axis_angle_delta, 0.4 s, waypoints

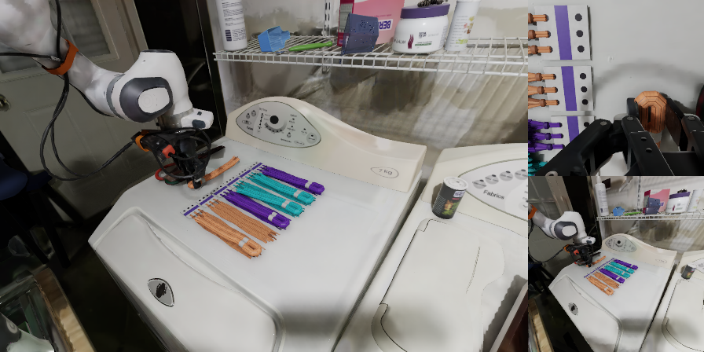R 496 91 21, -2 -1 -100, 1 100 -1, 30. Camera 194 -488 446, 59 58 -57, 66 -75 -8

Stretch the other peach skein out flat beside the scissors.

position: -1.1 0.6 0.6; rotation: 0.39 -0.77 0.50 1.4; gripper: 4.2
